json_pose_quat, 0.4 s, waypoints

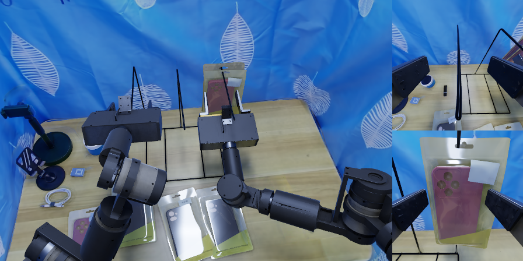R 668 -79 214, 99 8 13, 8 -100 0, 85. L 566 161 291, 87 6 -49, 7 -100 0, 86. Camera 78 4 867, 58 -1 -81, -1 -100 0
{"right": {"position": [0.668, -0.079, 0.214], "rotation": [0.027, -0.660, -0.027, -0.750], "gripper": 0.085}, "left": {"position": [0.566, 0.161, 0.291], "rotation": [0.016, -0.864, -0.029, -0.503], "gripper": 0.086}}

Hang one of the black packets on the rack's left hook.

{"right": {"position": [0.658, -0.081, 0.214], "rotation": [0.025, -0.665, -0.027, -0.746], "gripper": 0.086}, "left": {"position": [0.566, 0.161, 0.292], "rotation": [0.018, -0.863, -0.031, -0.503]}}
